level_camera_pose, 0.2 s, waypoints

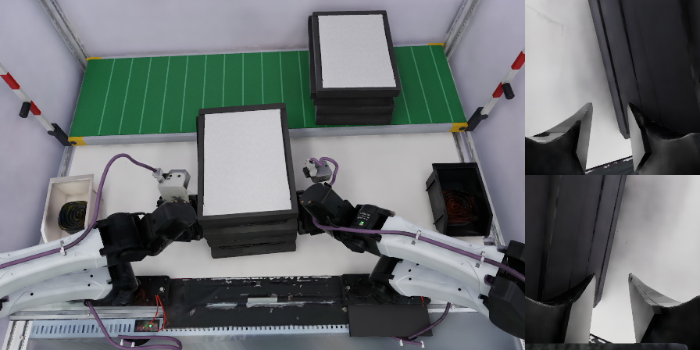R 70 873 338, -35 72 59, 93 22 29, 36. L -189 857 325, 26 69 67, 96 -23 -14, 36. Camera 953, -3 89 46, 100 4 0
R518718334465572559593522529036 L453714331526569567596477486036

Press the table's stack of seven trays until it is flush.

R518715336461569561592522534038 L452715331527570566596480482038
